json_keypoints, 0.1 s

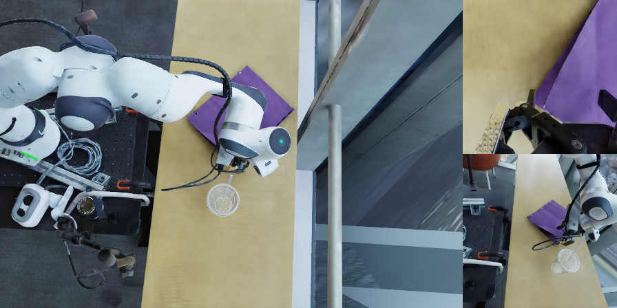R 636 16 25, -35 15 -92, 15 98 11, 85. Camera 650 -336 1317, -2 26 -97, 100 8 0
{"arm": {"points": [678.0, -2.0, 135.6, 628.4, -35.7, 19.0, 643.9, 68.0, 30.2]}}

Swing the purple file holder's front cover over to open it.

{"arm": {"points": [673.6, -3.9, 135.0, 629.7, -22.1, 19.2, 639.4, 48.4, 26.5]}}
